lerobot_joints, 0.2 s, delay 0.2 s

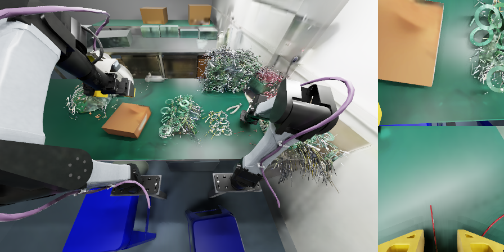R joints -24 104 49 2 1 2, 378 -403 13, 54 -26 -80, -45 -90 -1, 21. L joints 12 77 97 -84 7 12, 271 264 297, 44 -3 -90, -4 -100 1, 93. Camera -85 -1 552, 61 -2 -80, -3 -100 1
{"right_j1.pos": -24.0, "right_j2.pos": 103.9, "right_j3.pos": 48.6, "right_j4.pos": 2.4, "right_j5.pos": 1.0, "right_j6.pos": 2.2, "right_grip.pos": 23, "left_j1.pos": 11.6, "left_j2.pos": 76.8, "left_j3.pos": 96.6, "left_j4.pos": -84.3, "left_j5.pos": 6.9, "left_j6.pos": 11.9, "left_grip.pos": 100}

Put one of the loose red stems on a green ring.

{"right_j1.pos": -24.0, "right_j2.pos": 104.2, "right_j3.pos": 48.3, "right_j4.pos": 1.2, "right_j5.pos": 1.2, "right_j6.pos": 2.3, "right_grip.pos": 13, "left_j1.pos": 11.6, "left_j2.pos": 76.8, "left_j3.pos": 96.6, "left_j4.pos": -84.3, "left_j5.pos": 6.9, "left_j6.pos": 11.9, "left_grip.pos": 100}
